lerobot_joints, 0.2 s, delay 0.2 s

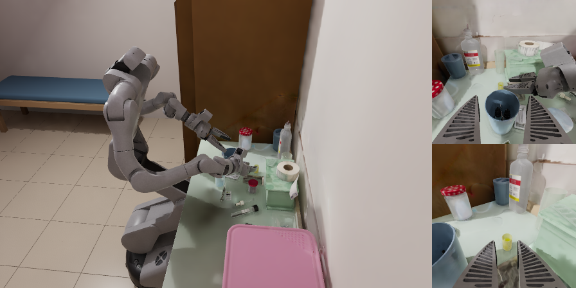R joints -65 -26 -24 -107 9 -38 36, 540 46 65, 46 72 -52, 84 -55 -2, 43. L joints 104 18 23 -162 -27 62 43, 400 87 166, 83 -10 -55, -12 -99 1, 99. Camera 490 -1305 1122, -8 82 -56, 99 10 0
{"right_j1.pos": -64.7, "right_j2.pos": -25.7, "right_j3.pos": -23.6, "right_j4.pos": -107.4, "right_j5.pos": 9.0, "right_j6.pos": -38.1, "right_j7.pos": 35.6, "right_grip.pos": 36, "left_j1.pos": 104.3, "left_j2.pos": 17.5, "left_j3.pos": 23.4, "left_j4.pos": -161.7, "left_j5.pos": -27.0, "left_j6.pos": 61.8, "left_j7.pos": 42.8, "left_grip.pos": 82}

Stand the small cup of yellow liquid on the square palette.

{"right_j1.pos": -64.0, "right_j2.pos": -24.8, "right_j3.pos": -24.7, "right_j4.pos": -106.3, "right_j5.pos": 8.1, "right_j6.pos": -37.5, "right_j7.pos": 34.6, "right_grip.pos": 37, "left_j1.pos": 106.5, "left_j2.pos": 19.3, "left_j3.pos": 23.8, "left_j4.pos": -163.4, "left_j5.pos": -26.0, "left_j6.pos": 60.3, "left_j7.pos": 43.2, "left_grip.pos": 84}
